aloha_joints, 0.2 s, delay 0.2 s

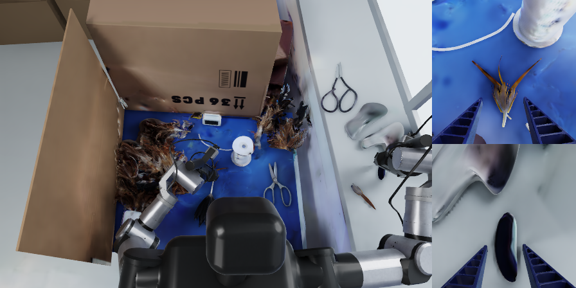R joints -14 -77 -18 -83 -65 89 -67, 370 -605 229, 34 -22 -91, -53 -85 0, 48. L joints -31 22 -28 -100 27 73 86, 445 43 44, 46 -35 -82, -61 -79 0, 57. Camera -19 34 1275, 43 -1 -90, -2 -100 0
[-0.539, 0.380, -0.491, -1.744, 0.467, 1.268, 1.495, 0.55, -0.248, -1.340, -0.313, -1.445, -1.132, 1.558, -1.169, 0.47]

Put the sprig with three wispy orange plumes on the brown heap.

[-0.523, 0.368, -0.514, -1.662, 0.454, 1.177, 1.516, 0.54, -0.334, -1.399, -0.275, -1.417, -1.162, 1.658, -1.063, 0.47]
